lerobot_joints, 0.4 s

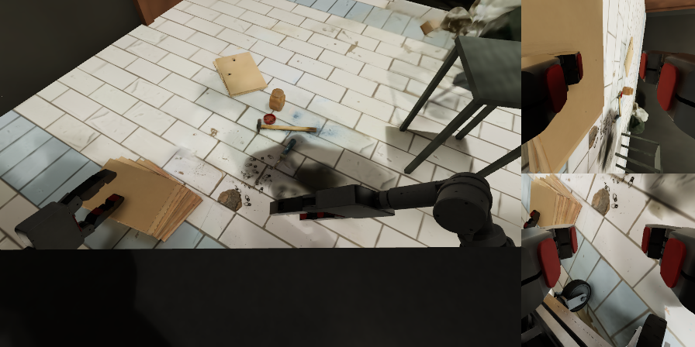R joints 102 -87 62 110 34 -86 -143, 427 -95 206, 21 61 -76, 8 -79 -61, 106. L joints -55 -35 127 -77 -46 -49 -86, 550 530 140, 87 -32 -37, 33 -17 93, 106. Torso joints 30. Base. Camera 136 -2 944, 51 0 -86, -1 -100 0
{"right_j1.pos": 102.0, "right_j2.pos": -87.3, "right_j3.pos": 62.0, "right_j4.pos": 110.5, "right_j5.pos": 33.7, "right_j6.pos": -86.5, "right_j7.pos": -143.2, "right_grip.pos": 100, "left_j1.pos": -54.9, "left_j2.pos": -35.1, "left_j3.pos": 127.4, "left_j4.pos": -77.4, "left_j5.pos": -46.0, "left_j6.pos": -49.5, "left_j7.pos": -85.9, "left_grip.pos": 100, "t1.pos": 29.8, "forward.pos": 0.0, "left.pos": 0.0, "turn_left.pos": 0.0}

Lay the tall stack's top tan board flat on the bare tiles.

{"right_j1.pos": 102.0, "right_j2.pos": -87.3, "right_j3.pos": 62.0, "right_j4.pos": 110.6, "right_j5.pos": 33.7, "right_j6.pos": -86.4, "right_j7.pos": -143.3, "right_grip.pos": 100, "left_j1.pos": -54.5, "left_j2.pos": -34.7, "left_j3.pos": 127.0, "left_j4.pos": -78.5, "left_j5.pos": -46.7, "left_j6.pos": -48.4, "left_j7.pos": -85.3, "left_grip.pos": 100, "t1.pos": 25.8, "forward.pos": 0.0, "left.pos": 0.0, "turn_left.pos": 0.0}
